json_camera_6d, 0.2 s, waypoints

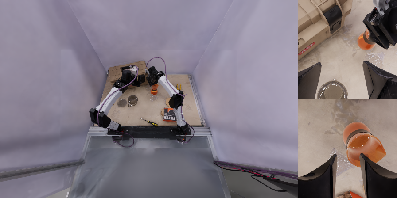R 32 -156 991, -24 0 97, 86 -47 21, 37. L -107 -164 859, 39 -43 81, 91 32 -27, 69. Camera 961, 1 -48 -88
{"right": {"position": [0.032, -0.156, 0.991], "rotation": [-0.459, -0.882, -0.110, 0.855, -0.472, 0.213], "gripper": 0.037}, "left": {"position": [-0.107, -0.164, 0.859], "rotation": [0.142, -0.844, -0.517, 0.909, 0.318, -0.268], "gripper": 0.069}}

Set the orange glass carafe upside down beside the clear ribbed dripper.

{"right": {"position": [0.032, -0.155, 0.992], "rotation": [-0.463, -0.880, -0.103, 0.855, -0.474, 0.209], "gripper": 0.038}, "left": {"position": [-0.107, -0.166, 0.858], "rotation": [0.143, -0.839, -0.524, 0.906, 0.325, -0.273], "gripper": 0.070}}
